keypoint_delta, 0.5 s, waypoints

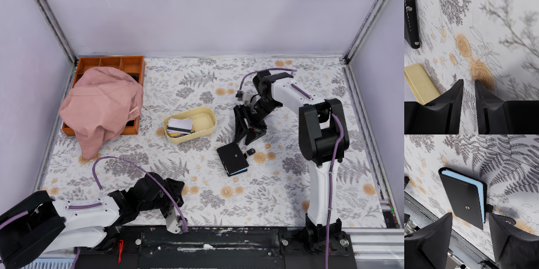R 119 910 501, -54 82 -18, 80 57 20, 46. L -86 946 345, 71 64 30, -50 75 -43, 15. Camera 964, -1 87 50, 100 2 0

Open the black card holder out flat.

R494508502499490478491495490 L504485503512480519507482506
